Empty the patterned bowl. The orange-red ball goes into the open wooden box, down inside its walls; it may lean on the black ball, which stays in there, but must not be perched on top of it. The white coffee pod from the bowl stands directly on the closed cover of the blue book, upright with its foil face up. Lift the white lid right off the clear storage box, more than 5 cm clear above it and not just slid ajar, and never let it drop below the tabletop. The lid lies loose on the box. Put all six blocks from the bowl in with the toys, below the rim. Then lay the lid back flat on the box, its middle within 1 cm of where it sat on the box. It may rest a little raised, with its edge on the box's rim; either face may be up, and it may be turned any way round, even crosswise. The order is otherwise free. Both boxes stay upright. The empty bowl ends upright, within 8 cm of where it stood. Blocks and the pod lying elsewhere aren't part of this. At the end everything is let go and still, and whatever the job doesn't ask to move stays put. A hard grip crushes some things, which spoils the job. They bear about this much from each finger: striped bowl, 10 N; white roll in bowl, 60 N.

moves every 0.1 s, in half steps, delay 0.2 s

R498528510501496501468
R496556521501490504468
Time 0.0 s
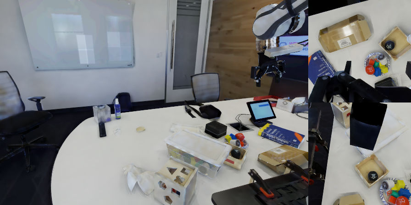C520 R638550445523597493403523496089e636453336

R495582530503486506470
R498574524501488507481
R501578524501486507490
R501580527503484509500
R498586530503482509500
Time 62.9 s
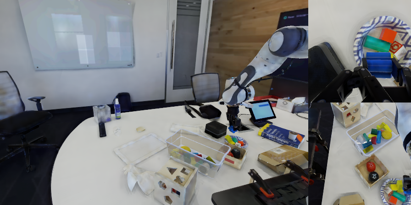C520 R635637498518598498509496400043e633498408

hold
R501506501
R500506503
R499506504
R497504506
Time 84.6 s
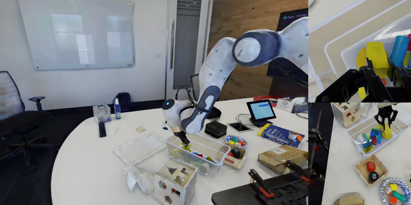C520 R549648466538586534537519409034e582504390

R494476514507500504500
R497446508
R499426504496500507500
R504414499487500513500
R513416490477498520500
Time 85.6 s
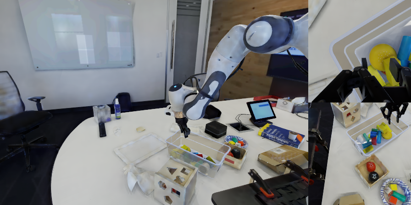C520 R549632472521595522532515406043e594494393

R500480463489494506500
R493490462490494504500
R493490465491496503500
R499488470494496503500
R503486480
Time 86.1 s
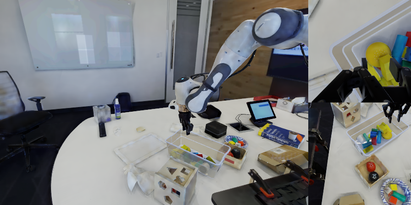C520 R549630471517597518532512406043e600490395

R506486486
R504490493
R503496497
hold
R500504503
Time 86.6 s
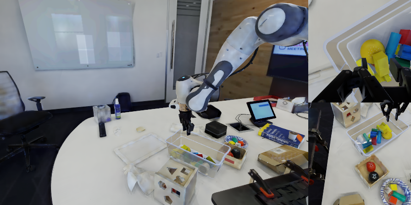C520 R550628468516597517533511406043e601488393

R499506504
R497504503
R497504503
R497504503
R497504503
R497504503
R497504503
R525506512501516501500
R554508520504534504500
R579510529507548504500
R593510532510556504500
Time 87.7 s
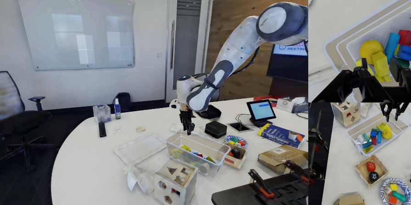C520 R552628469516597516529511405043e602488394

R596508529510558504500
R595506525510558504500
R592502522510560504500
R593498521510560504500
R593496521510560504500
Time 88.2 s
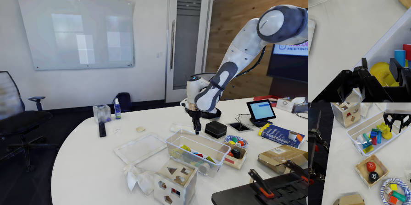C520 R570631475518597514495516401043e606488396

R593496521510560504500
R592498519510560504500
R590502521510560504500
R590504521511558503500
R589508522511558503500
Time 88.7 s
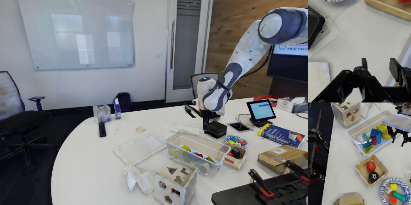C520 R589633481520597512457520412043e610488398

R589512522510560504500
R587514523510560504500
R587518526510560504500
R587518529511558503500
R586518531511558503500
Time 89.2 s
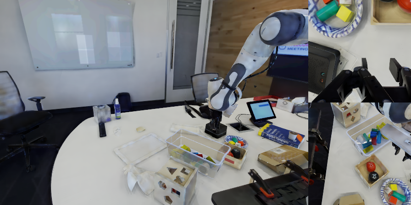C520 R605634485520597510430522432043e614489399

R586520533511558503500
R585520538511558503500
R584520540510558502500
R583520542508558503500
R576518540508554503500
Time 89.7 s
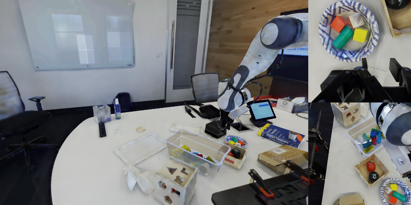C520 R622637489520598508410522462043e618491402

R559516534507542501500
R548516529506538500500
R538514524504534499500
R531514523504532499500
R528512520503528497500
